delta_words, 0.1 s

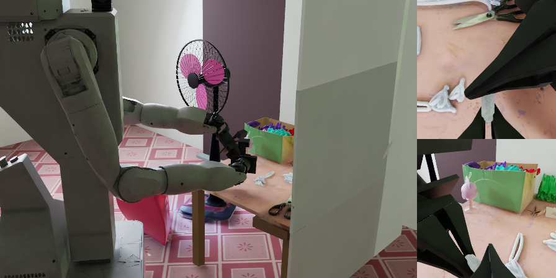R 162 753 1832, 28 9 96, 96 0 -28, 0. L 144 779 1842, 55 64 -54, -70 0 -71, 6. Base. Camera 879, 0 34 94, 100 0 0

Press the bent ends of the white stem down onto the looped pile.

R right 6 up 19 near 21 tipright 1 L right 3 up 1 away 6 tipaway 1 ccw 2 close 6 B500500500
